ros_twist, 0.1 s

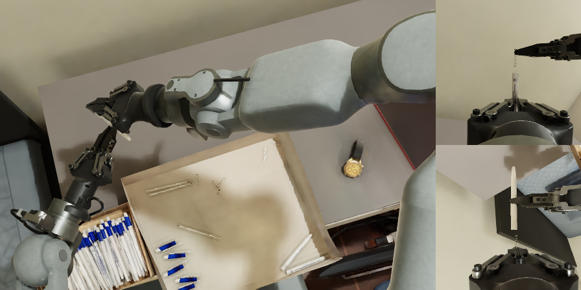R 545 96 296, 44 69 -57, -80 59 9, 3. L 519 73 222, 76 -65 -5, -54 -67 50, 9. Camera 152 -24 1248, 25 -8 -96, -32 -95 0

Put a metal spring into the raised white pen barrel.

right_twist: {linear: {x: -0.004, y: -0.016, z: -0.023}, angular: {x: 0.00, y: 0.00, z: 0.00}}
right_gripper: {position: 0.000}
left_twist: {linear: {x: 0.000, y: 0.000, z: 0.000}, angular: {x: 0.00, y: 0.00, z: 0.00}}
left_gripper: {position: 0.000}
